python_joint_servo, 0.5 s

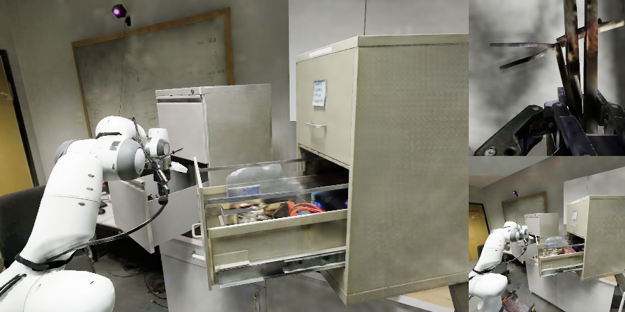R joints 24 33 8 -78 -3 108 -119, 611 347 174, -5 0 -100, -50 -87 3, 28. Camera -174 -568 662, 81 54 -24, 54 -84 -6
arm.servo_j([0.413, 0.573, 0.133, -1.356, -0.052, 1.882, -2.071])
arm.gripper.move(0.028)

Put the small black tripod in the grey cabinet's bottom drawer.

arm.servo_j([0.414, 0.590, 0.134, -1.401, -0.079, 1.962, -2.107])
arm.gripper.move(0.000)
